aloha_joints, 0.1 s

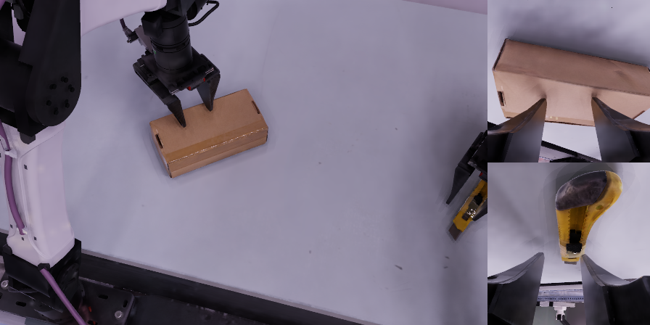R joints 1 123 85 -65 -7 27, 310 -258 19, -22 11 -97, -43 -90 -1, 41. L joints -11 115 87 -63 0 -64, 345 214 68, -1 0 -100, 81 -59 -1, 51. Camera -112 3 723, 49 13 -86, 25 -97 0
[-0.184, 2.005, 1.519, -1.101, -0.008, -1.110, 0.58, 0.022, 2.155, 1.489, -1.132, -0.127, 0.464, 0.47]

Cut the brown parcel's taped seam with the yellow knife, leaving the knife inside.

[-0.193, 2.007, 1.487, -1.073, -0.009, -1.103, 0.57, 0.022, 2.157, 1.454, -1.098, -0.111, 0.433, 0.46]
